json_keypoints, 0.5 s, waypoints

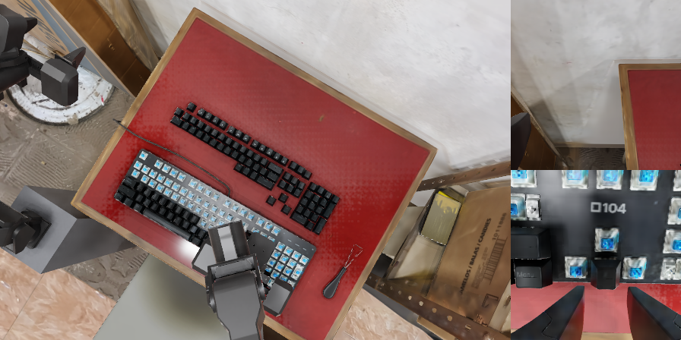R 174 -125 55, -1 -1 -100, 5 -100 1, 22. L 352 320 290, 78 3 -63, 2 -100 -2, 86. Camera 292 -84 890, 8 6 -99, 53 -85 0
{"right": {"points": [175.5, -124.8, 175.3, 173.4, -104.4, 55.2, 175.5, -146.5, 55.4]}, "left": {"points": [258.2, 317.0, 364.9, 352.7, 267.4, 288.8, 350.8, 373.1, 291.0]}}

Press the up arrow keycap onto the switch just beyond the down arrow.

{"right": {"points": [329.3, -114.4, 167.6, 328.5, -93.2, 47.6, 330.0, -135.7, 47.6]}, "left": {"points": [258.2, 317.0, 365.0, 352.8, 267.3, 288.9, 350.8, 373.3, 291.1]}}
